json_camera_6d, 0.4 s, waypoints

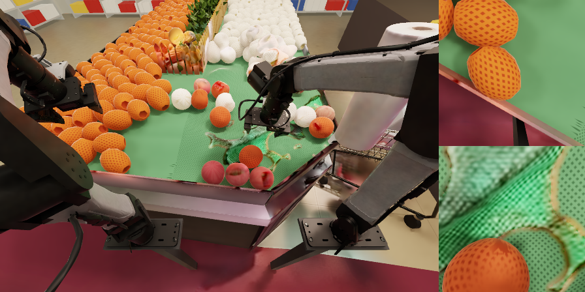R 148 -47 609, -3 45 89, 99 14 -4, 93. L -362 -83 457, -8 34 94, 93 -30 19, 94. Camera 511, -4 -63 -78
{"right": {"position": [0.148, -0.047, 0.609], "rotation": [0.145, -0.881, 0.450, 0.989, 0.143, -0.039], "gripper": 0.093}, "left": {"position": [-0.362, -0.083, 0.457], "rotation": [-0.346, -0.891, 0.294, 0.935, -0.302, 0.186], "gripper": 0.094}}

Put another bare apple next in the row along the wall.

{"right": {"position": [0.233, -0.188, 0.676], "rotation": [0.194, -0.980, 0.051, 0.941, 0.171, -0.293], "gripper": 0.094}, "left": {"position": [-0.418, -0.048, 0.472], "rotation": [-0.484, -0.816, 0.317, 0.870, -0.408, 0.279], "gripper": 0.094}}
